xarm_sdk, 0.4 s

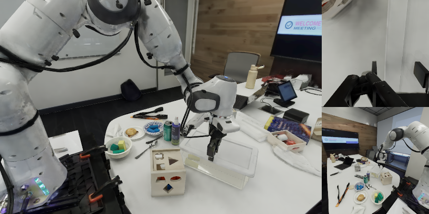R 620 -159 145, 0 0 -100, 90 45 0, 59. Camera 138 -520 655, 46 77 -45, 86 -51 0
arm.set_servo_cartesian([620.3, -158.7, 145.3, 180.0, 0.2, 116.4])
arm.set_gripper_position(576)

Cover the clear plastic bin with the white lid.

arm.set_servo_cartesian([599.9, -120.1, 207.8, 180.1, 0.0, 116.5])
